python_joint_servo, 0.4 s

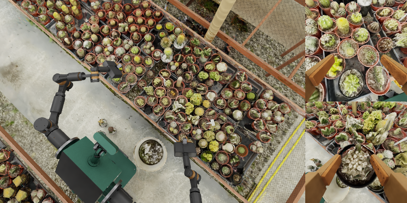R joints 71 40 121 99 -39 3 -40, 543 -329 913, 58 47 -67, 63 -78 0, 44. L joints -38 54 -20 -90 -61 73 -35, 644 375 898, 60 -17 -78, -27 -96 1, 72. Camera 365 -195 2204, 18 16 -97, 66 -75 0
right.servo_j([1.248, 0.702, 2.114, 1.735, -0.674, 0.056, -0.694])
right.gripper.move(0.044)
left.servo_j([-0.659, 0.935, -0.357, -1.563, -1.067, 1.278, -0.615])
left.gripper.move(0.072)

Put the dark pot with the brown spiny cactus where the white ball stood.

right.servo_j([1.249, 0.773, 2.109, 1.737, -0.655, 0.027, -0.667])
right.gripper.move(0.000)
